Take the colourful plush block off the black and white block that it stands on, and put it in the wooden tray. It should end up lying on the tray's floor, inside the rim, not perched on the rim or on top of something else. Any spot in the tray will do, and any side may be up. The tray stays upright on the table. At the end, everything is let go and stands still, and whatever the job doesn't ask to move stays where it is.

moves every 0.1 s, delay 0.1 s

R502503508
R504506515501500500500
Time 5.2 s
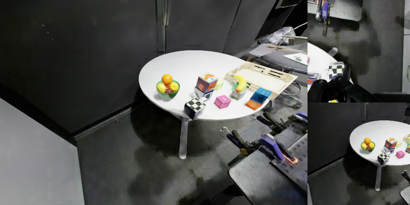C545 R550508307492596474417479448089e643432244

R508513531503501499500
R512519546504500499500
R517526563506500498500
R520531574506500497500
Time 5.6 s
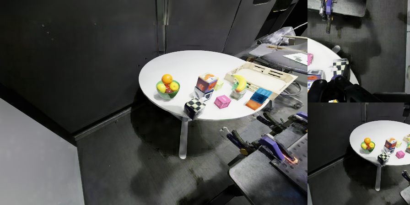C545 R552511314492597477416481449089e642432246

R521535581507500497500
R520535583507500497500
R519536583507500497500
R518535582507500497500
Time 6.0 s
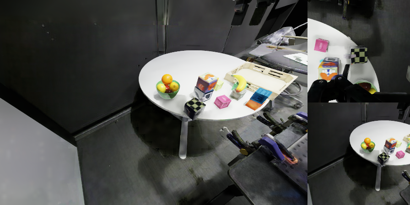C545 R560524339494599485415487449089e636431256

R517539580507500497500
R516542578507500497500
R515550574507500496500
R514555570507500496500
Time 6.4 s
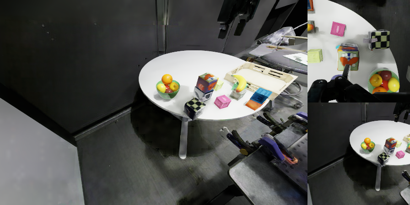C545 R565535358496600491414492450089e631432268

R510557557506499497500
R507556546506499497500
R504547533505499497500
R503538523504499498500
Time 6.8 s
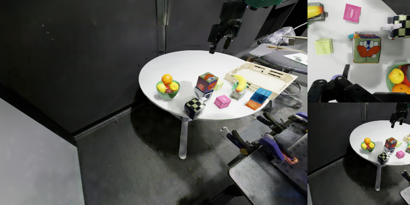C545 R569555374499600497413498451089e624436281

R501525515503499499500
R501515511
R502506508
R503500507
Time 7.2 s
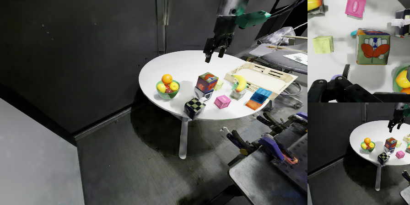C545 R568563376499600498413498450089e622439286

R503498507
R503497506
R503497506
R503497505
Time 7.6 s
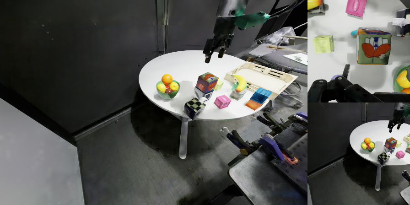C545 R569563377499600499413499450089e622439287

R502498504
R501498502
hold
hold
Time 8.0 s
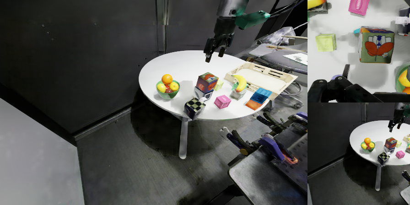C545 R569562378500600500414500450089e622439287

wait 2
R498506496500501500500
R496512493500502500500
R495523490500503500500
R493533488500504499500
R493540488500503499500
R493543489
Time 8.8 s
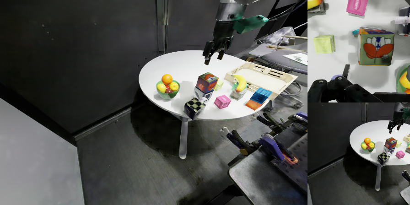C545 R569568376500600500412500452089e620440289

R495542492
R497539494
R498535496
R498532496
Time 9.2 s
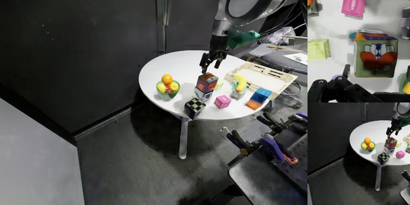C545 R568579375500600500412500452089e618443293

R498529496
R498528496
R498526496
R498525496
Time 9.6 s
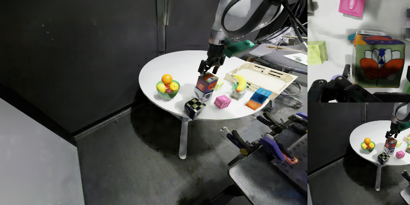C545 R568585375500600500412500452089e616446297

R499522496
R499519496
R498514497
R498510497
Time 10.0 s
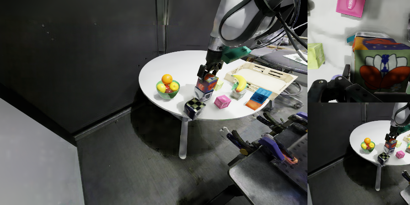C545 R568591375500600500412500452089e614448299

R498507498500502500460
R498505498500502500460
R498505498500502500460
R498505498500501500460
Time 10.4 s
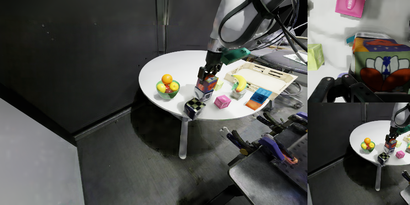C545 R568591375500600500412500452075e614448300

R498505498500501500460
R498505498500501500460
R499505498
R499505498
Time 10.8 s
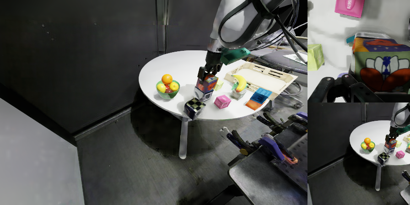C545 R568591375500600500412500453075e614448300

R499505498
R499504498
R499504498
R499504498
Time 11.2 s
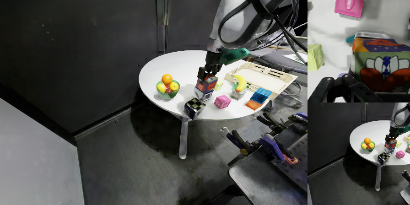C545 R567591375500600500412500453075e614448299

R499504498
R499504498
R499504498
R499505498
R499505498
R499505498
R500498498
R500491498
R504476499
R508461501
R524446506
R539435509
R562438515
R578446518
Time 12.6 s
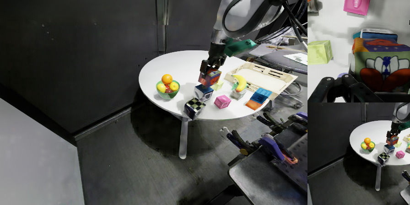C545 R572582379501600501411501454075e617445296

R589463519
R593477517498499501490
R591487516497498502490
R587490515497498502490
